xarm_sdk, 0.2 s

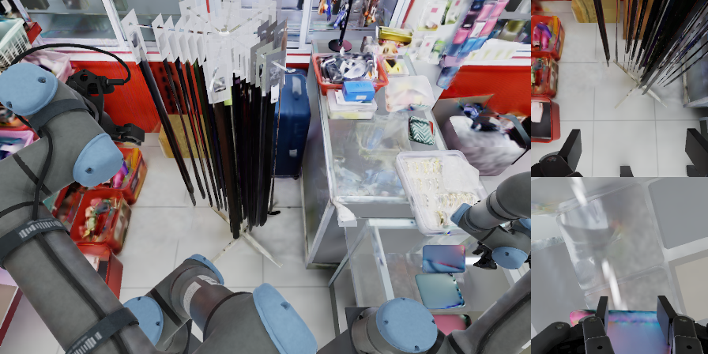R 289 -798 47, 0 0 -100, -95 30 0, 44. L 371 365 614, 45 -2 -89, 0 -100 2, 87. Camera -134 36 1196, 57 -2 -82, -1 -100 2
right.set_servo_cartesian([288.6, -798.3, 47.1, 180.0, -0.1, -107.5])
right.set_gripper_position(424)
left.set_servo_cartesian([370.8, 365.1, 614.0, 178.8, -26.8, 0.7])
left.set_gripper_position(844)

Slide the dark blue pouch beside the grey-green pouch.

right.set_servo_cartesian([288.1, -796.4, 22.6, 179.8, 0.0, -107.4])
